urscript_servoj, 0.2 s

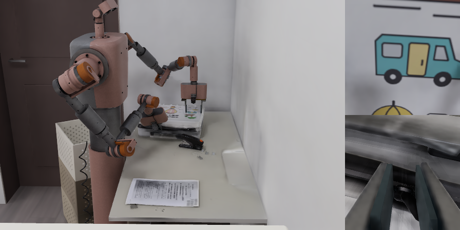R joints 121 -108 -148 -86 23 74 154, 237 217 73, 21 63 -75, -97 2 -25, 13. L joints -124 -55 139 -120 -50 109 29, 416 368 125, 1 0 -100, -100 0 -1, 78. Camera 518 -1776 879, -10 93 -34, 99 10 0
servoj([2.1107, -1.8900, -2.5911, -1.4925, 0.3928, 1.2979, 2.6817]) # right
rq_move(212) # right
servoj([-2.1581, -0.9582, 2.4253, -2.0941, -0.8798, 1.9110, 0.5079]) # left
rq_move(0) # left

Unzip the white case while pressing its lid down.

servoj([2.1183, -1.8901, -2.6057, -1.4983, 0.3981, 1.3073, 2.6863]) # right
rq_move(255) # right
servoj([-2.1566, -0.9582, 2.4273, -2.0871, -0.8820, 1.9111, 0.5138]) # left
